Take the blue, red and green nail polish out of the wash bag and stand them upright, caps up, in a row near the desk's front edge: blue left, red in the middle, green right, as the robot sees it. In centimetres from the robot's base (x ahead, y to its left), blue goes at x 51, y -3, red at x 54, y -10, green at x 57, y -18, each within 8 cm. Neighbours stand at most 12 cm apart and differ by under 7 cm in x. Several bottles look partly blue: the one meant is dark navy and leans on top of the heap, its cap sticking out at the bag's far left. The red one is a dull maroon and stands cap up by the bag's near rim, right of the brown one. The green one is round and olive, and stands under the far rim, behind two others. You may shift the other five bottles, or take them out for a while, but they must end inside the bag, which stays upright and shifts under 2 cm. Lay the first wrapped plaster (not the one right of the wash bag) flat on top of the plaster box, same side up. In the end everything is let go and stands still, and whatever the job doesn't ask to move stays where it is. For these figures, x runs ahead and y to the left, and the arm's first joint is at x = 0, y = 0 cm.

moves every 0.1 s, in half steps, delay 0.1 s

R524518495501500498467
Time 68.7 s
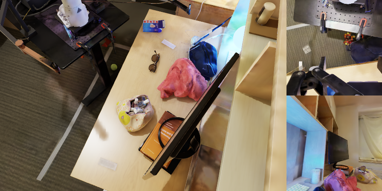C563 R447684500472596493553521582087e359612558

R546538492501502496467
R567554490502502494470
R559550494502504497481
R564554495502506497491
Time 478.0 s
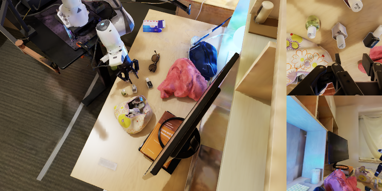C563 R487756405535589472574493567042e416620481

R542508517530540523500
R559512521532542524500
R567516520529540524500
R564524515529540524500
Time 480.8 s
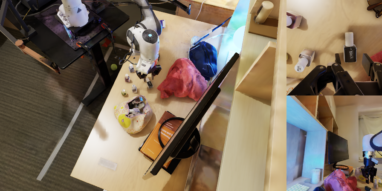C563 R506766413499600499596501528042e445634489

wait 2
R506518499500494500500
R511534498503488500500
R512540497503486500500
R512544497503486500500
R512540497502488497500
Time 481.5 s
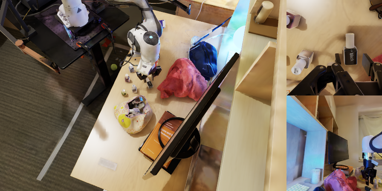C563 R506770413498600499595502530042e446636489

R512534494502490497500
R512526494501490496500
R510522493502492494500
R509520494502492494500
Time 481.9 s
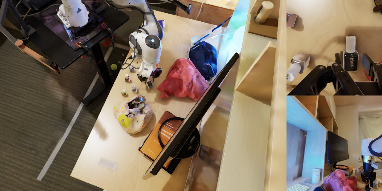C563 R507775413497600500594503533042e448639488

R508522493500494493500
R508522493500494493500
R508520493500494493500
R509514494500494493500
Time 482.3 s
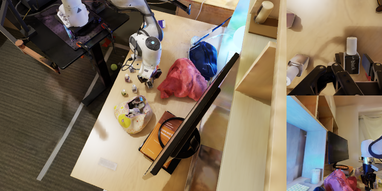C563 R507777413496600500594503533042e448641487

R510508493500494493500
R510504493500494493500
R509502494500494493500
R509502494500494493500
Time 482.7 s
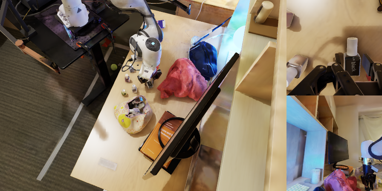C563 R507778413497600500594503534042e449642486

R506502495499496494500
R502502497
hold
hold
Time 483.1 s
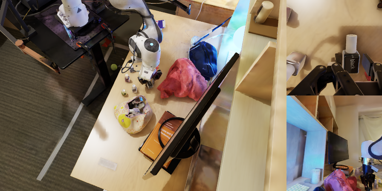C563 R508778412499600500594500535042e448642485

hold
hold
hold
hold
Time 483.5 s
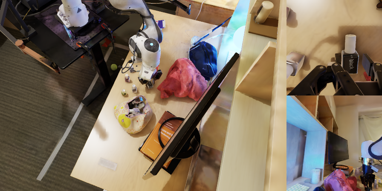C563 R508779412500600500593500536042e448642485

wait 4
R497500500500500500467
R499498502500500500467
R499498502500500500471
R499498502500500500481
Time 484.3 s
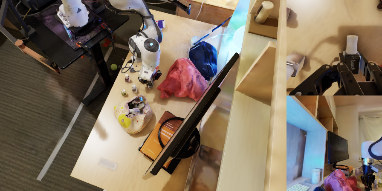C563 R508779412500600500593500536028e448642485

R499498502500500500482
R500498500500500500482
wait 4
R500480500
R500462500
R494426491497500500490
R489396482494500501490
R479370474492498504490
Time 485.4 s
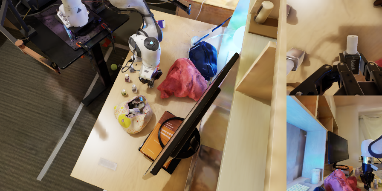C563 R509775411501600499593499536028e446640485

R471358471491498506490
R461368456488498506490
R453384440486500505490
R445422429486500505490
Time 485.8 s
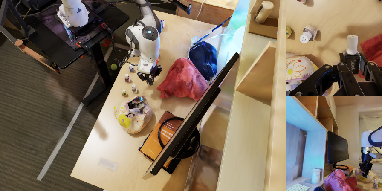C563 R507756403502600492593501538028e441631488

R445452424488500506490
R449476425488498506490
R454486418489498504490
R460486410486496502490
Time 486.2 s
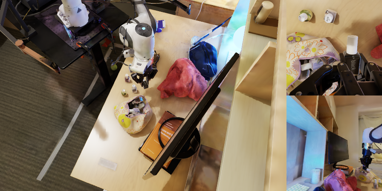C563 R500747393501599485593505537028e438628488

R465486407486496502490
R468488402486496502490
R474490404486496502490
R481494411488496503490e510534473
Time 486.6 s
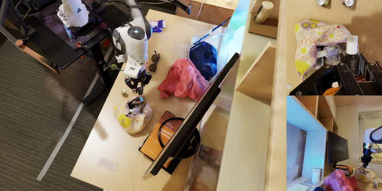C563 R493745382501598479593507537028e436628485

R486498422489496504490e512534474
R495500439492496504490
R504508448493496502490
R506512452494496501490
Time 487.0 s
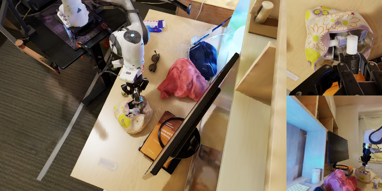C563 R489744374500597475592509537028e436630483

R505516454
R503516455
R505516456
R508514459
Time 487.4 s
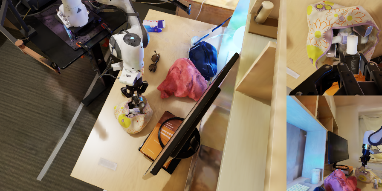C563 R489745370500597474592510538028e436633481

R509514462
R511512466
R511510471
R511508476
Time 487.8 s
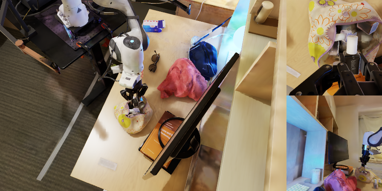C563 R488747367499596473592511538028e437635480

R513506480
R512504481
R510504483
R510504483
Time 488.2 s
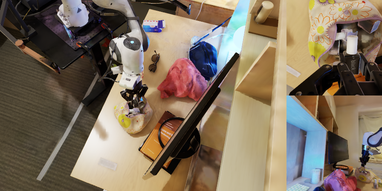C563 R488747367499596473592511538028e437636479

R510504487
R507504490
R505502496
hold
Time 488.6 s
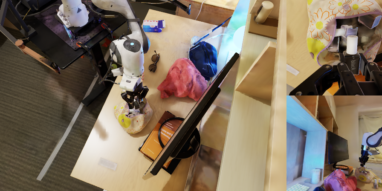C563 R489748364501596472592511539028e437637478

R499498504
R499498504
R498498503
R498498503
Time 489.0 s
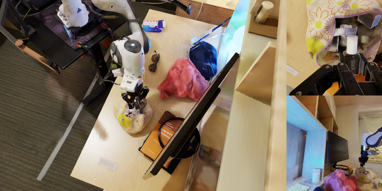C563 R490748364500596473592510539028e437638477

R498498503
R498498503
R498498503
R498498503
R498498503
R498498503
R498498503
R498498503
R498498503
R498498503
R498498503
R497514500
R497528498
R496544495
R500554490
R502546487
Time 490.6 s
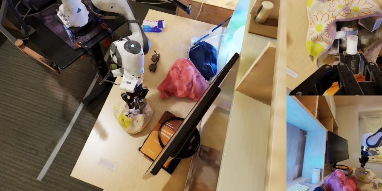C563 R489750365500597474592511538028e437638477

R507544480
R511540476494500498490
R512530474494500498490
R514530471494500498490
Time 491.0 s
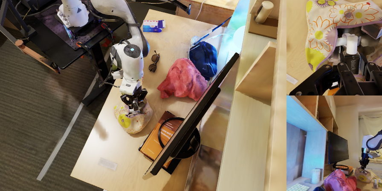C563 R488755365499597475592511538028e438641476

R515528469495500496490
R515528469495500496490
R515530469495500496490
R515532469494500498490
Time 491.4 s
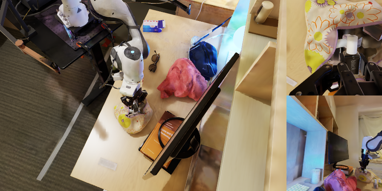C563 R488757365499597475592511538028e439642475

R515532469492500497490
R517528470492498497490
R515522474495500496490
R514516475495500496490
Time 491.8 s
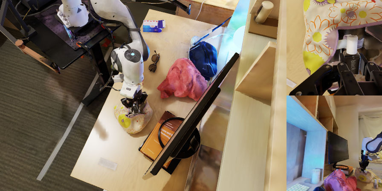C563 R488760364499597475592511538028e439644474

R514512475495500496490
R514510478
R516512479
R513512482
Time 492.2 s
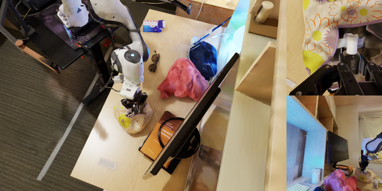C563 R488760363499597475592511538028e439645473

R508510486
R504506491
R501502496
R500498500
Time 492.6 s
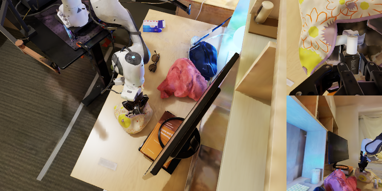C563 R489762360500596473592511538028e440648472

hold
R499498504
R499498504
R499498504
R498498503
R498498503
R498498503
R498498503
R498498503
R498498503
R498498503
R498498503
R498498503
R498498503
R498498503
R498498503500500500514
R498498503500500500510
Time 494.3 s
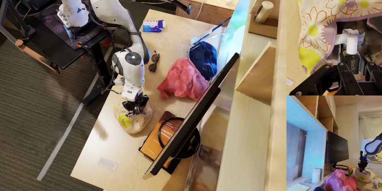C563 R490762360500596473592510538028e440648472

R499498502500500500510
hold
hold
hold
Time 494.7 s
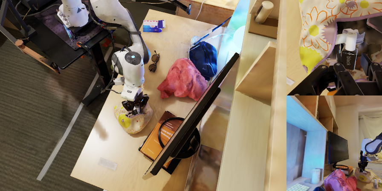C563 R489762360500596473592510538037e439647472

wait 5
R501482508
R501464516
R499448524
R497438530
R491444558506508502500
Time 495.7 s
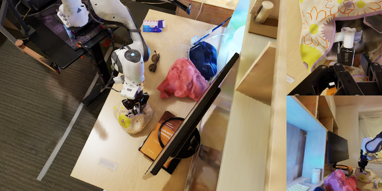C563 R490758361502596472592509538037e439645474

R485454581513516502500
R481472573512516504500
R478482583516522502500
R473492590519526502500
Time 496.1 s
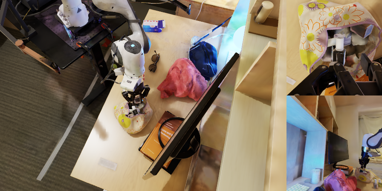C563 R491752370502597476594507534037e437637478

R473498597522530501500
R474496602522532501500
R476494606522534501500
R476492606522534501500
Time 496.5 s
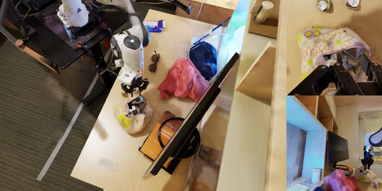C563 R489752383501599485597503523037e436631483

R476496602522532501500
R478500590520530500500
R478504576517528500500
R481504558514522501500
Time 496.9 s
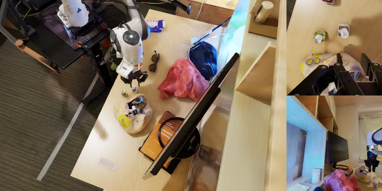C563 R488753396500600495600500510037e435626487

R484512538510516503500
R489516524506512502500
R492518514505508504500
R497518508503506502500
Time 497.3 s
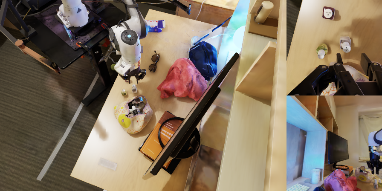C563 R486755402500600499600500504037e434625488

R500520503
R503522500
R504526495
R505526494
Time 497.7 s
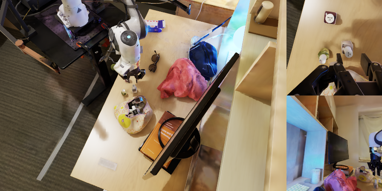C563 R485757404500600501600500503037e434625488

R504522491
R504516491
R506512489
R506508489
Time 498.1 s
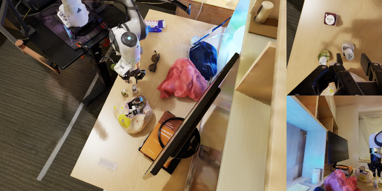C563 R485759404500600501600500503037e435626488

R506508489
R506508489
R506508489
R504506491
R504504491
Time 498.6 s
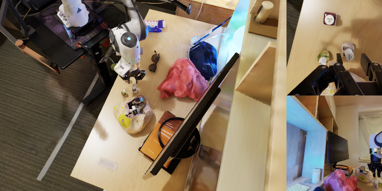C563 R485760404500600501600500502037e435626488

R504502491
R502500494
hold
hold
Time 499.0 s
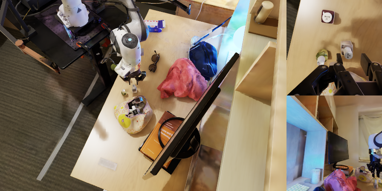C563 R486760403500600500600500501037e436627487

hold
hold
hold
hold
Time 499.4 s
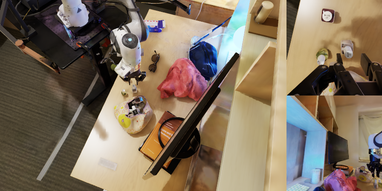C563 R485760403500600500600500501037e436627487

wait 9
R502512501
R503522502
R503528502
R504532501
R504532498
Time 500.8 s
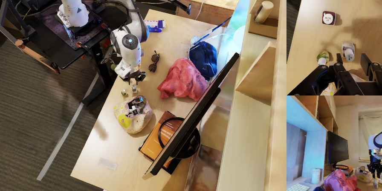C563 R485762404499600501600501501037e437628487

R508530493
R509528492
R512526491
R513526490
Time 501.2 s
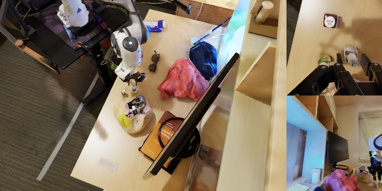C563 R484766404498600502600502500037e438630486

R513522490495498496500
R514518488496498495500
R514512491496498495500
R514508491496498495500
